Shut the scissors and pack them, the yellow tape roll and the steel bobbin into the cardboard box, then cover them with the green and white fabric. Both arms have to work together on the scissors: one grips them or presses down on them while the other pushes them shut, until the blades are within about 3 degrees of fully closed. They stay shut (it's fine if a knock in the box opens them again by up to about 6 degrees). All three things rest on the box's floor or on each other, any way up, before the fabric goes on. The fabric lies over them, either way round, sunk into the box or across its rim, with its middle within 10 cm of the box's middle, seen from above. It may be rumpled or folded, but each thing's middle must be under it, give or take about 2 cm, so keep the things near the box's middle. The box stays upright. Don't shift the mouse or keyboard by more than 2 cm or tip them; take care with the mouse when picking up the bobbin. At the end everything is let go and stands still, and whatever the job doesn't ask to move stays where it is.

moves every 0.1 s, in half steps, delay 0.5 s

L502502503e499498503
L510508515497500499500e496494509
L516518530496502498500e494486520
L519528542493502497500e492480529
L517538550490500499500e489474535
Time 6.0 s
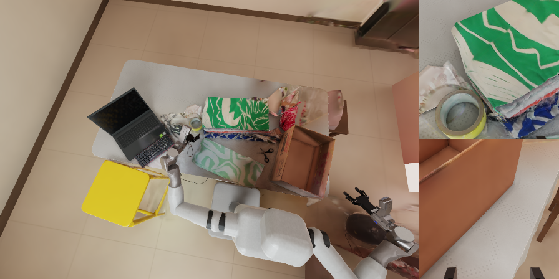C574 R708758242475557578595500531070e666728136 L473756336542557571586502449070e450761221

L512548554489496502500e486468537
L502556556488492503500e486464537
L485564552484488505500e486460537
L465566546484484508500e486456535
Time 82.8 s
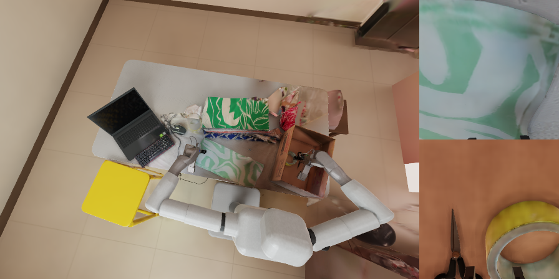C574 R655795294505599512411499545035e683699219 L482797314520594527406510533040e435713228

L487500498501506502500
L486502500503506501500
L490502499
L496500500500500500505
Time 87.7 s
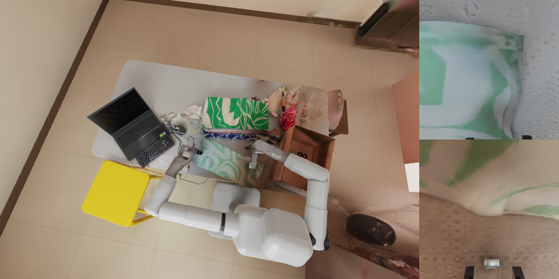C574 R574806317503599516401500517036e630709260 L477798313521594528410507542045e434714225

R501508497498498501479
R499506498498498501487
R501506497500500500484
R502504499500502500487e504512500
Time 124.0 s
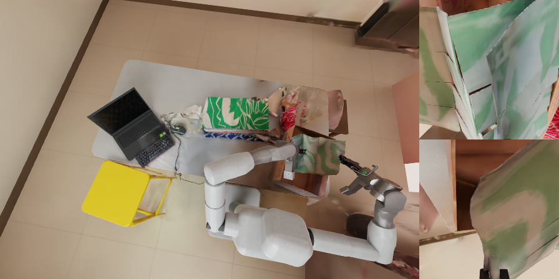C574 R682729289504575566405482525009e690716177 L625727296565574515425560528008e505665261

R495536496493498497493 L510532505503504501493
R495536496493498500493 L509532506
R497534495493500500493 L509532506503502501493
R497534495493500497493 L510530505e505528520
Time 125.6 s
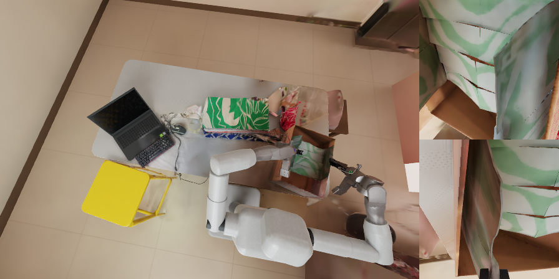C574 R680746287505582558404488525009e690717175 L631744300565574516426556537008e511676269

R498516497496500500493 L503514501e500520512
R500516496 L503514501501502502493e498522513
R499514498 L504510502
R499516498 L502510503
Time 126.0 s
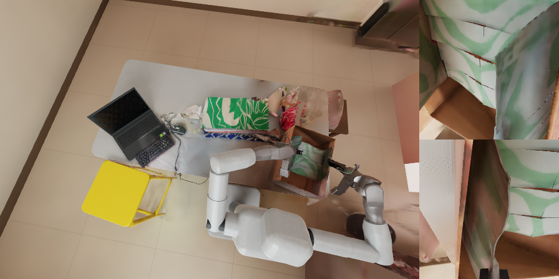C574 R680748286505582557403489524009e690717175 L631746301565574516427557537008e511678271

R498516497496500500493 L501510502
R499518494 L503512501500502500493
R498516497 L502512503
R498514497 L502512503
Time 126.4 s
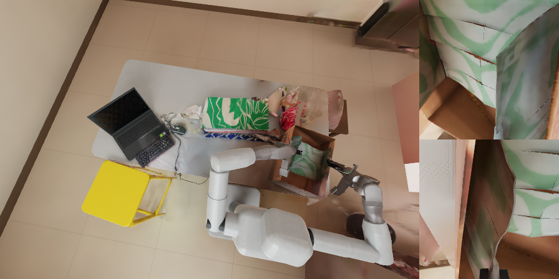C574 R679750286505583556403490524009e690717175 L632748301565574516427556538008e511680272

R498510497 L501508502e498516508
R501508497 L498506501e497514507
R501508497
R501508497
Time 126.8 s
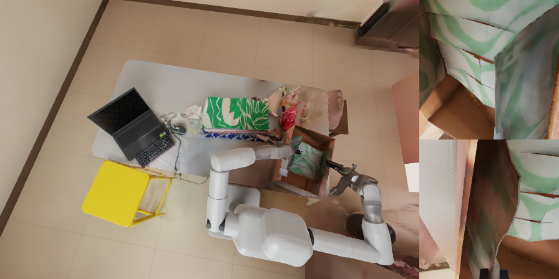C574 R679752286505583555403490524009e690717175 L633750301565574515427556539008e512682273

R499508498
R499504498
hold
hold
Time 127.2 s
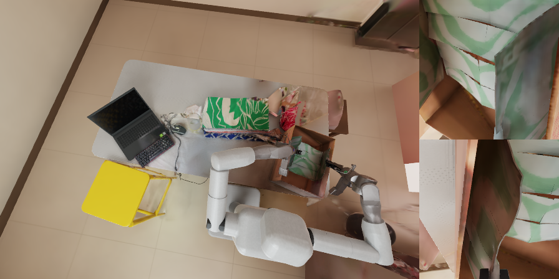C574 R679752286505583555403490524009e690717175 L633750302565574515427556539008e512683273

hold
hold
hold
R500500500500498500521 L500500500501500502521
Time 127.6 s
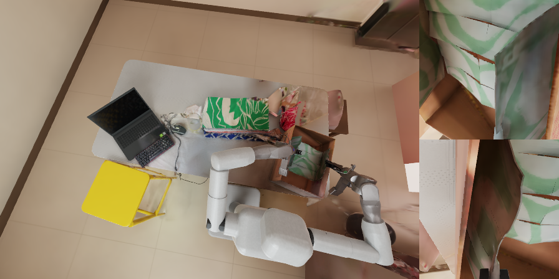C574 R679753285505584554403490524009e690717175 L633751302565574515427556539008e512683274

R500500500500498500521 L500500500501500502521
R501500502500500500516 L502498499500502500516
hold
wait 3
R500494500 L496490500
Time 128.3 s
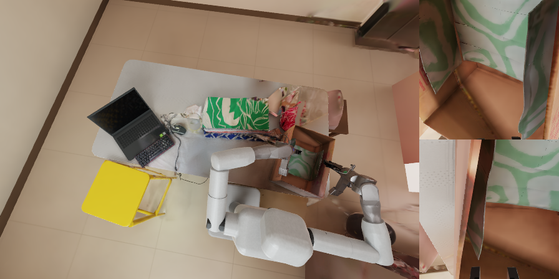C574 R679753285505584554403490523028e690717175 L632751302565575515427556539027e512683274

R498486501 L492478503
R498480501 L489470505
R498478504 L487470506
R499478503 L486470508
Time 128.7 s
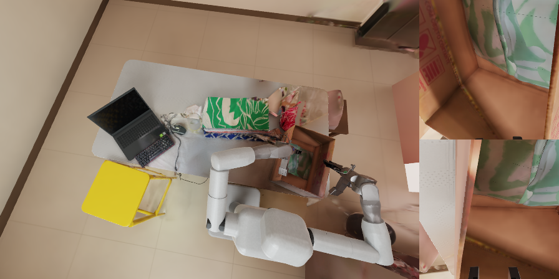C574 R679753285504584554403490523028e690717175 L633751302565575515427556539027e512683273

R498478504 L487470506
R498478504 L489470505e482500502
R498478504 L489470505e482502502
R499478503 L489472505
